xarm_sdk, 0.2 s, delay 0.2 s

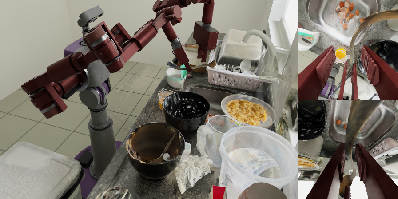R 518 82 424, 46 19 -87, -38 92 1, 14. L 570 121 471, -1 0 -100, 57 -82 0, 37. Camera 699 -1010 975, -28 78 -56, 94 34 0
right.set_servo_cartesian([518.2, 82.5, 423.7, 179.6, 29.6, -157.8])
right.set_gripper_position(129)
left.set_servo_cartesian([570.4, 121.3, 470.7, -179.8, 0.3, 34.5])
left.set_gripper_position(345)

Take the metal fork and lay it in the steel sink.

right.set_servo_cartesian([522.8, 85.3, 432.7, 179.4, 29.5, -158.1])
right.set_gripper_position(0)
left.set_servo_cartesian([572.6, 124.6, 473.0, -179.9, 0.1, 34.8])
left.set_gripper_position(339)
